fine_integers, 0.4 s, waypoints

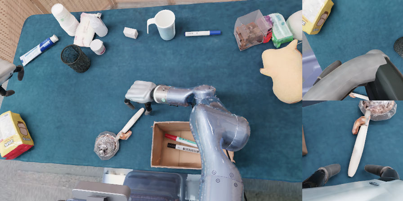R 355 31 30, -56 18 -81, 31 95 0, 46, tips -14 93 122, -31 133 144, -34 76 91, -46 75 79, -60 76 58. L 363 405 239, -9 3 -100, 97 -24 -10, 37, tips 3 93 118, 20 132 139, 25 79 87, 42 76 78, 55 79 64. Camera 161 -191 859, 27 21 -94, 11 -98 -18
35463,3122,3042,-3922,-24885,-1294,4647,-1439,9299,12182,-3143,13255,14398,-3368,7600,9068,-4563,7457,7938,-6034,7606,5828,36298,40529,23903,-24100,-18827,853,3749,259,9330,11778,2000,13244,13943,2511,7938,8712,4164,7625,7794,5529,7860,6391

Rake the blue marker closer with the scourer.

35328,3201,758,-3923,-24864,-1291,3630,-1359,9507,11942,-3142,12901,14350,-3368,7600,9068,-4563,7457,7938,-6036,7605,5832,36301,40533,23910,-24102,-18831,841,4381,250,9357,11739,2002,13195,13938,2511,7938,8711,4164,7625,7793,5529,7860,6391
